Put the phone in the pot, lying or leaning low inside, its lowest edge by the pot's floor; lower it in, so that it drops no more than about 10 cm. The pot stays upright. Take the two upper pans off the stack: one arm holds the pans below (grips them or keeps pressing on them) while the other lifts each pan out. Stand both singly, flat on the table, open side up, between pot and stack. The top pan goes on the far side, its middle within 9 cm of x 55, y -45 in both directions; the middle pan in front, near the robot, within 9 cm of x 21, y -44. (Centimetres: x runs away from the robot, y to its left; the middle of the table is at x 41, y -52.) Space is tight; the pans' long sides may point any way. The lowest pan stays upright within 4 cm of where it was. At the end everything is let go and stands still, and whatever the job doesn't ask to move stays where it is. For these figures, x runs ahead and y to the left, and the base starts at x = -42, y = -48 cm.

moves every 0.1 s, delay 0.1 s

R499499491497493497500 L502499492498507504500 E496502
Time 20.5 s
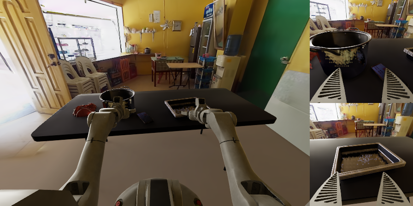C527 R564616441498546589600501501119e555591285 L448612441500543590600497502119e438591284 E500527

R498498481494487494500 L504499484495513507500
R502496477493485492500 L500500480494515509500
R503496477493485492500 L500500481494516509500
R504495477493485491500 L499499481494516510500
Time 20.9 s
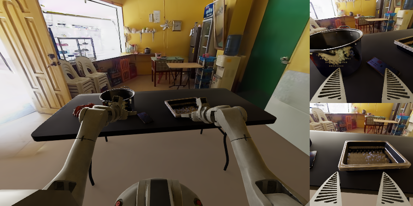C527 R562616433487554583598495519119e567592286 L451612435512549586598505483119e428588284 E500527

R504494477493485491500 L498498481494516510500
R504494478493484491500 L499497481494516510500
R505494478493485491500 L498497482494515510500
R506493478493485491500 L498496482495515509500
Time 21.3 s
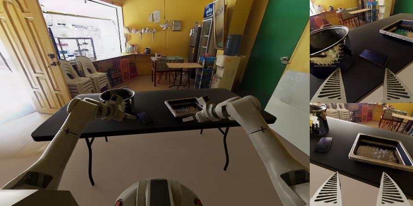C527 R561615423475564573590487542119e585587288 L454612427524559577590515460119e412578286 E500527

R505493479493485492500 L498496482495516509500
R507492480494485492500 L498495482495516510500
R507492480494485492500 L497494484495515510500
R506493480494485491500 L498494484495516509500
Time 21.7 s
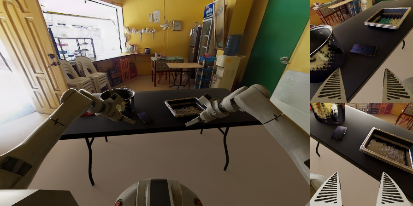C527 R560614413467574558576484563119e600577291 L455613419533569564576521439119e401565289 E500527

R506492481494485491500 L498493485495516509500
R505491480494485492500 L498493485496515509500
R505490480495486492500 L498492486497515509500
R505491479496486491500 L497494485497515510500
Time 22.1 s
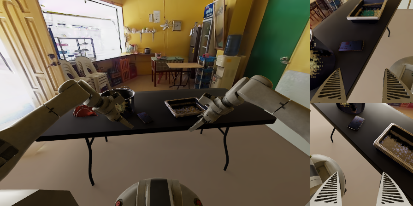C527 R560614403464583542558484580119e610566293 L458613410537579549557522421119e395552293 E500527

R504492478496485490500e518468505 L497493485497515510500
R503492477496485490490e517467505 L498493485498516510500
R503488478496485491490 L499494485499516510500e495469507
R501490477496485491485 L500495485499516510500e495469506
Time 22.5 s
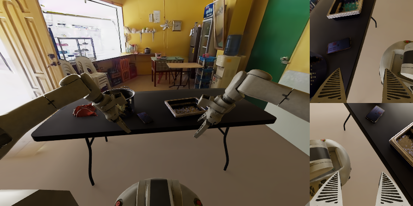C527 R560614391468591527537486592111e616555295 L458614402536586536534524409119e394542296 E500527

R500493475497484490490 L500490486500516510500
R499495473497484490485e509476502 L501491485501516510500
R499497471496485490490e508475503 L502496482501516510500
R500491474498485490485 L502498481501517510500e498477503
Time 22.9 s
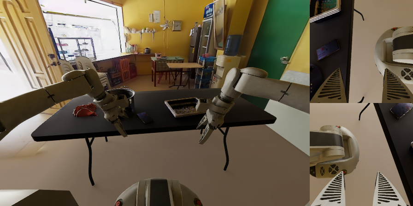C527 R560616378477596513514490598090e619547297 L459613394530592527509525404119e393533298 E500527

R499493474498485490490 L502499480501517510500e498474503
R499494473498485490485 L501491485502516510500
R498490475498484490490 L502493483502516510500
R497490475498484490485 L503498481502517510495
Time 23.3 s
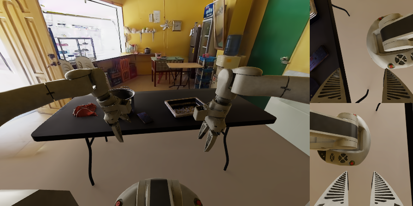C527 R561617364490599503492496600069e621537298 L460614385522595520483524404119e393526299 E500527

R496489477499484491490 L503500480501517511495e501481503
R495491488500490495500 L502499480501517511500e503474505
R496492500501496499500e498481505 L502491485503517510500
R498497501e499483503 L503492486503517509500
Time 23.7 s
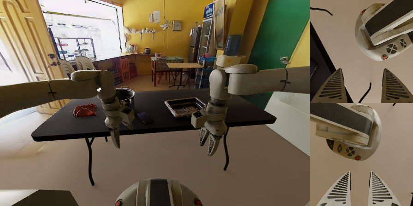C527 R560616355500600499475501597055e621527300 L461617375511598515457519412114e394520301 E500527

R499494506 L503495484502517510500
R499495505 L503495484503517510500
L504493485503517510500
Re499485502 L504495484502516509496e511474507
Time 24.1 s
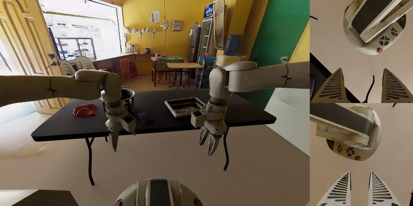C527 R559615356500600500475500597055e621523301 L462617367501599515436512424114e396512303 E500527

Re498481502 L505493489503514508500
R499493506 L505492495503511506500
L503498495501506504500
R501501499 L502498496501506503500e508483504
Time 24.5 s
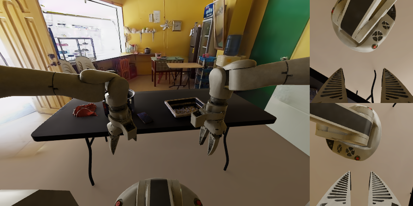C527 R559615356500600500474500597055e621519301 L463617361494598517423506436110e399505305 E500527

R501502499e498482502 L501499494500506504500e509481503
R500502498e497480502 L504494497501506503500
R500494506 L504497495501506503500
L502500493500506503500e509485503
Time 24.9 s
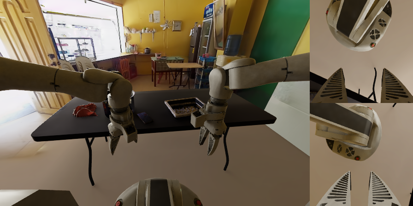C527 R559615356500600500474500597055e620515302 L463616359490598518419503442110e402500307 E500527

R501502498 L501500493500505503500e511480503
R501502499e497485502 L503495499501504502500
Re497486502 L503496500
R500496504 L502500499
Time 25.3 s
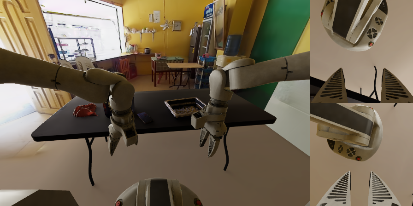C527 R560616355500600499475500597055e620513302 L463616357488597519416500446110e405495307 E500527

L501501498
R501501498 L500501498
R501501498 L500501498
hold
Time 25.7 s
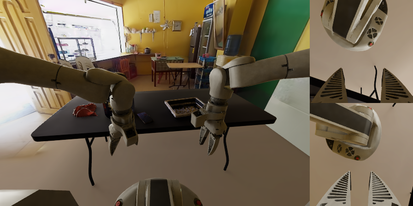C527 R560615356500600500475500597055e620512302 L463617357488597519415499447110e405495308 E500527

hold
hold
B505499500
B510498500
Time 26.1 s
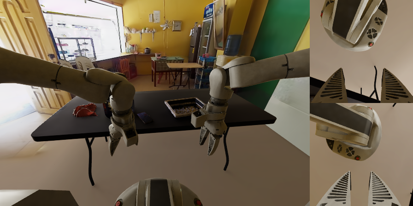C527 R560615356500600500475500597055e620512302 L463617357488597519415499447110e405495308 E500527

B515498500
B519497500
B520496500
B521495500
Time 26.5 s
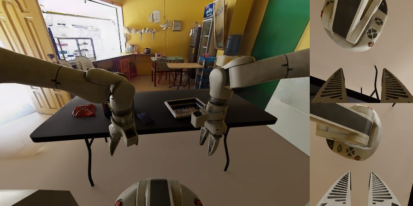C528 R560616357500600500475500597055e620513303 L464618359488597519415499447110e405496310 E500527

B521495500
B521495500
B521495500
B521495500
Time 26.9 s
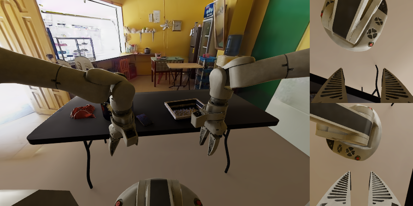C527 R560615361500600500475500597055e620512306 L464617363488597519415499447110e405495314 E500527

B522495500
B522495500
B522495500
B522495500
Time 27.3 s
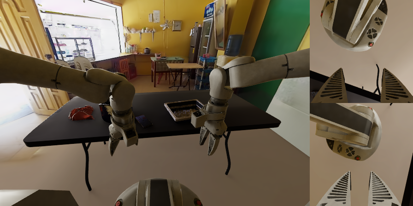C527 R556621358500600500475500597055e616517303 L460622359488597519415499447110e401501310 E500527

B521495500
B521495500
B521495500
B521495500
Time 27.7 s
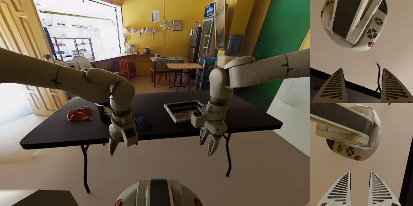C527 R561617356500600500476500597055e620513301 L464618358488597519415499448110e405497310 E500527

B521495500
B521495500
B521495500
B522495500
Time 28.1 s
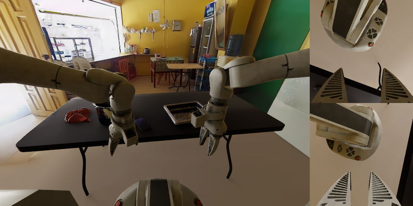C527 R557613360500600500475500597055e617510305 L460615361488597519415499447110e402493312 E500527

B522495500
B522495500
B521495500
B521495500
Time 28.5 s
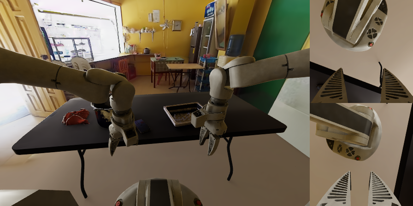C527 R560614359500600500475500597055e620511305 L464616360488597519415499447110e405495310 E500527

B521495500
B521495500
B521495500
B522495500
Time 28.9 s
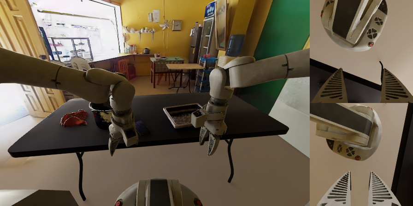C527 R559616358500600500475500597055e619513304 L463618360488597519415499447110e404496311 E500527

B522495500
B522495500
B521495500
B521495500
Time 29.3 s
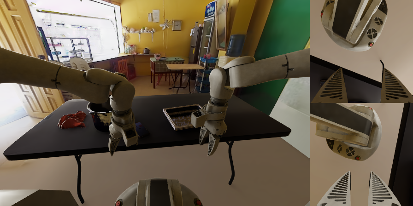C527 R559615357500600500476500597055e619511303 L463616359488597519415499448110e404495311 E500527

B521495500
B521495500
B521495500
B522495500
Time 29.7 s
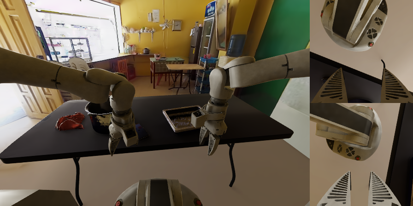C528 R561617358500600500475500597055e621513304 L465619360488597519415499447110e406497311 E500527

B522495500
B522495500
B521495500
B521495500
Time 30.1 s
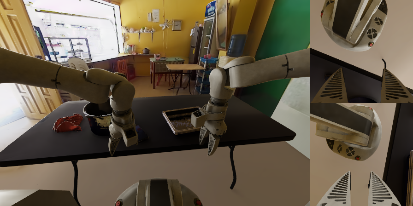C527 R562618354500600500475500597055e621515300 L465620356488597519415499447110e407498307 E500527

B521495500
B521495500
B521495500
B522495500
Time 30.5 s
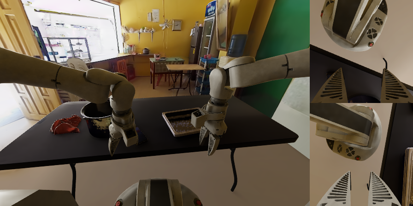C527 R560616355500600500475500597055e620513301 L464618357488597519415499447110e405496308 E500527

B522495500
B522495500
B522495500
B521495500
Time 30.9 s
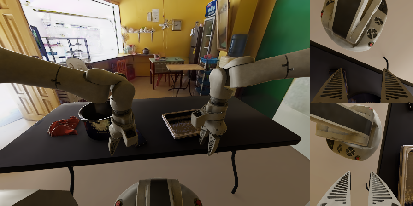C527 R559620356500600500476500597055e618516301 L462621358488597519415499448110e403500310 E500527

B521495500
B521495500
B521495500
B521495500
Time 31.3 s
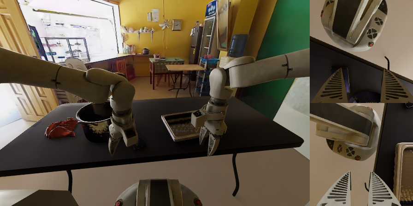C527 R557616363500600500474500597055e617512309 L461617363488597518416499446110e403496313 E500527

B521495500
B521495500
B521495500
B522495500
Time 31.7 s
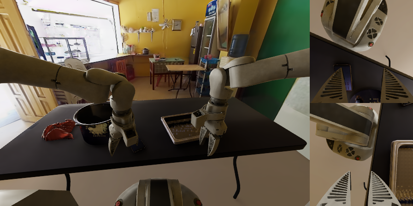C527 R562617357500600500475500597055e622514302 L466619359488597519415499448110e407497310 E500527

B522495500
B522495500
B522495500
B521495500
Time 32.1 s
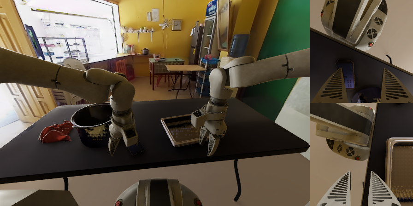C527 R561617355500600500477500597055e619514299 L464619358488597519414499449110e405497310 E500527

B521495500
B521495500
B521495500
B521495500
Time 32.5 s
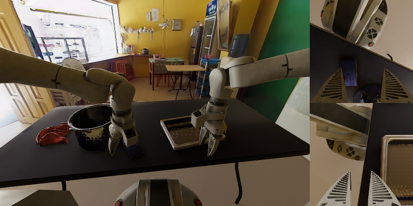C527 R559615357500600500475500597055e619512302 L463617359488597519415499447110e404495310 E500527

B521495500
B521495500
B522495500
B522495500
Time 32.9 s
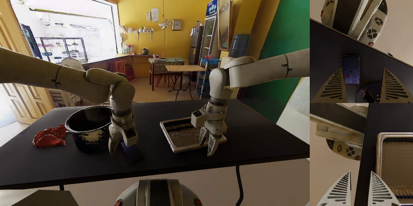C527 R558616357500600500476500597055e618513302 L462618359488597519415499448110e403497310 E500527

B522495500
B522495500
B521495500
B521495500
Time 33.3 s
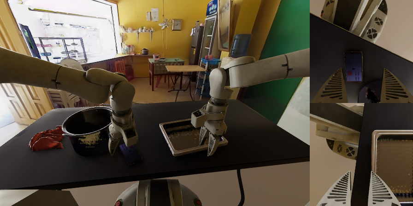C527 R558616357500600500476500597055e617513302 L462618359488597519415499448110e403497311 E500527

B521495500
B521495500
B521495500
B521495500
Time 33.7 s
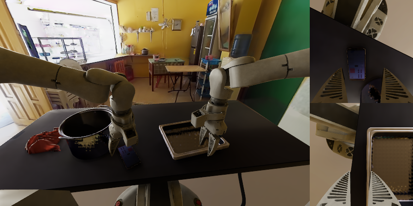C527 R558615355500600500476500597055e618512300 L462617358488597519415499448110e403495309 E500527

B521495500
B522495500
B522495500
B522495500
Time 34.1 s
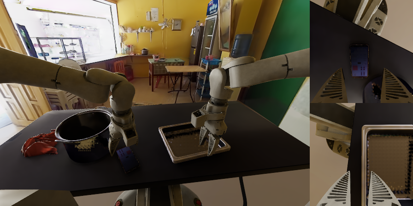C528 R559614356500600500476500597055e618511301 L463616358488597519414499448110e404494310 E500527

B522495500
B516496500
B511497500
B507498500
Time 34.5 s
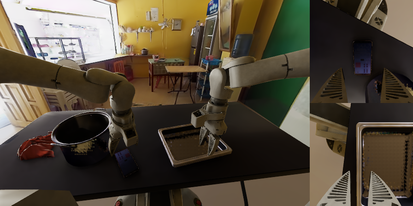C527 R559617356500600500475500597055e619514301 L463619358488597519415499448110e404498309 E500527

hold
hold
hold
hold
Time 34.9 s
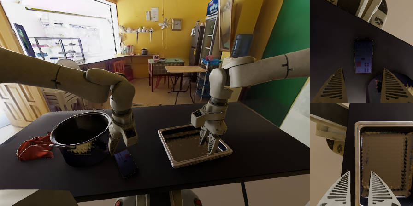C527 R559617356500600500475500597055e619514301 L463619358488597519415499448110e404498309 E500527

hold
L499513500
L498526500
L497532500501499500500
L498529500e513500510
L499521500e515493508
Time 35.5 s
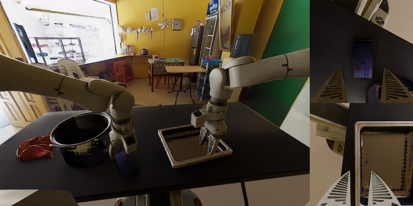C527 R559617356500600500475500597055e619514301 L462629357488598518415500447110e406501311 E500527

L501510506
L500511504
L499513501
L499512502e510497505
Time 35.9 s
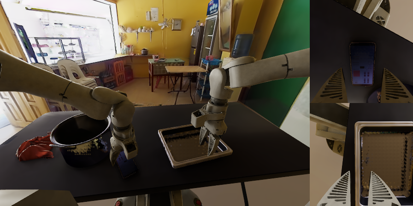C527 R559617356500600500475500597055e619514301 L462635357488598519415500447110e409501314 E500527

L499508503e511493505
L500502505
L499504504
L499506502
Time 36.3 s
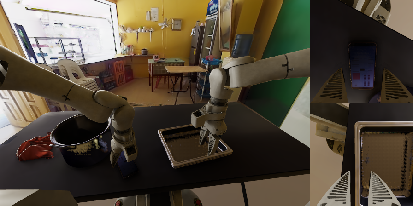C527 R559617356500600500475500597055e619514301 L462639357488597519415500447110e412500315 E500527

L499507502
L499507502e507499504
L499504503501499500460e507497503
L500499503501499500460
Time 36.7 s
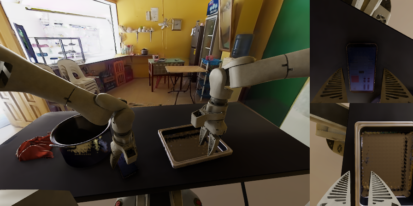C527 R559617356500600500475500597055e619514301 L462641357488597519415500447100e413501316 E500527

L500499503500500500460
L500500501500500500460
L500500501500500500460
L501500500500500500460
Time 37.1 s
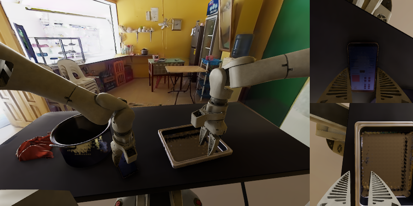C527 R559617356500600500475500597055e619514301 L461641358488597519416500446076e414500316 E500527

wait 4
L502478499
L504456498
L505443501499501499490
L504443501
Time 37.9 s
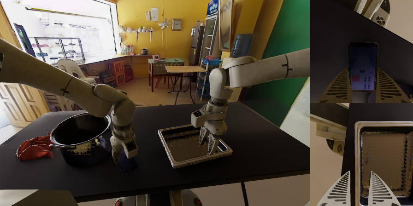C527 R559617356500600500475500597055e619514301 L463631357488598518416500446076e412494313 E500527

L502442502499501499490e495463476
L502442501499501498490e497462475
L501440506499501498490
L500441505499500499490
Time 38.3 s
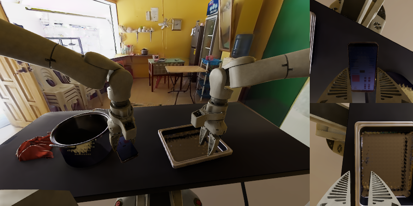C527 R559617356500600500475500597055e619514301 L464609355491599514415500447076e410481304 E500527

L500442504498500499490
L500443503498501498490e503472477
L500465504e505479484
L500484506
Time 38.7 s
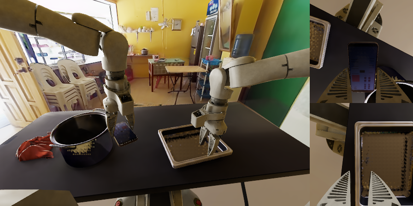C527 R559617356500600500475500597055e619514301 L465589356493599510415500447076e409473296 E500527

L500497501
hold
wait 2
L487500506
L474500512499500500490
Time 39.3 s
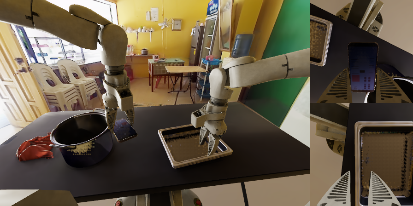C527 R559617356500600500475500597055e619514301 L464586356493599511415500447076e409471295 E500527

L467498516
L468499516499500499490e496497493
L467500515e500494494
L470493518500500499490
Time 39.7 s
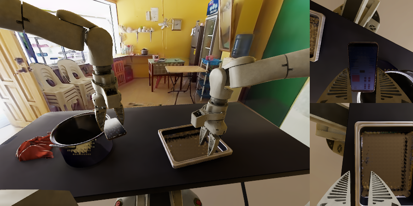C527 R559617356500600500475500597055e619514301 L451587361494599508415499447076e406473293 E500527

L470495517
L466499516499500500490
L466501515e504498502
L466502515499500500490e508496504
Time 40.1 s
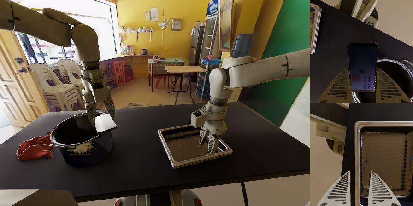C527 R559617356500600500475500597055e619514301 L439586367495600507415500447076e404473292 E500527

L470495517
L470497516499500499490
L467500514
L466502514e512502513
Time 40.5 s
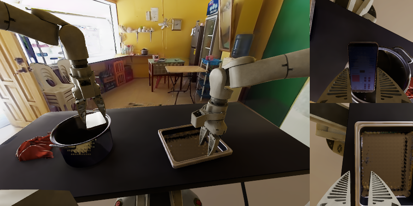C527 R559617356500600500475500597055e619514301 L427586373497600506415501447076e406474295 E500527

L467502514499500500490e516501516
L470496517499501500490
L473502514
L475509510498500500490
